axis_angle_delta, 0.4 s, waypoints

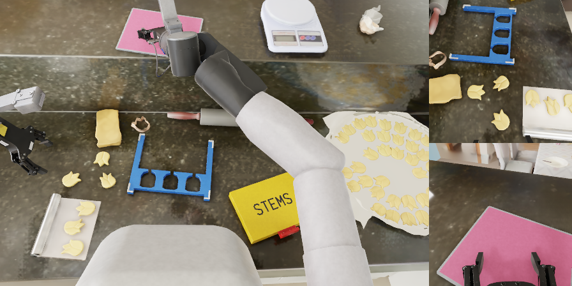R 745 54 260, 85 23 -47, 26 -97 0, 70. L 455 319 115, 0 -50 -87, -100 0 0, 70. Camera -7 11 846, 56 -11 -82, -6 -99 9

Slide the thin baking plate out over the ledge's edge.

right position: 0.4 -0.2 -0.9; rotation: 0.13 0.59 -0.80 0.2
left position: 0.0 0.0 0.0
